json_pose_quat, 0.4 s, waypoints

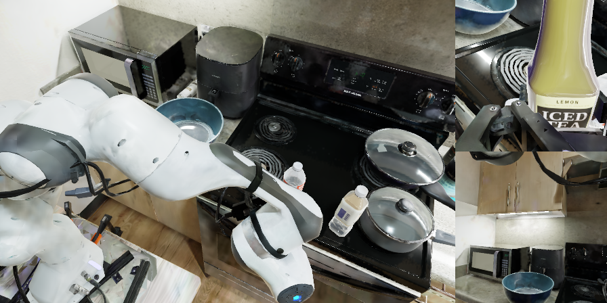R 350 -457 149, 82 43 -38, 55 -76 35, 64. Camera -129 -550 853, 60 27 -75, 42 -91 1
{"arm": {"position": [0.350, -0.457, 0.149], "rotation": [0.026, -0.756, -0.348, -0.555], "gripper": 0.064}}

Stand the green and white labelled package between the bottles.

{"arm": {"position": [0.340, -0.536, 0.128], "rotation": [0.008, -0.790, -0.067, -0.610], "gripper": 0.024}}
